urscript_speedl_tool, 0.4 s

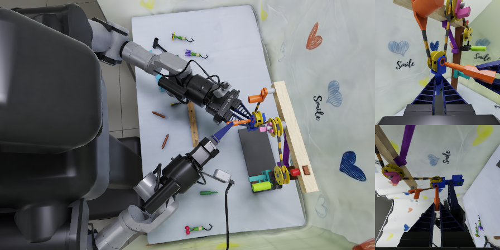R 122 656 184, 77 -4 64, -2 100 9, 14. L 195 698 205, 81 -11 -57, -58 0 -82, 16. Camera 970, 0 96 27, 100 0 0

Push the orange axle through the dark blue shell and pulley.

speedl(in_tool([0.001, 0.001, 0.000, 0.00, 0.00, 0.00]), a=5) # right
rq_move(255) # right
speedl(in_tool([0.001, 0.001, 0.001, 0.00, 0.00, 0.00]), a=5) # left
rq_move(255) # left
